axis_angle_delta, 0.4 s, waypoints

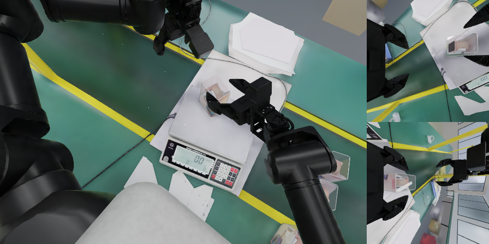R 469 261 242, 10 90 -42, 99 -10 1, 83. L 430 447 273, 1 21 -98, -99 11 1, 84. Camera 154 34 884, 22 29 -93, 80 -61 0

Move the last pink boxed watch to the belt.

right position: -0.2 0.2 -2.3; rotation: -0.29 0.94 0.18 0.4; gripper: 8.0
left position: 0.0 0.0 0.0; rotation: -0.57 -0.77 0.30 0.1; gripper: 8.3
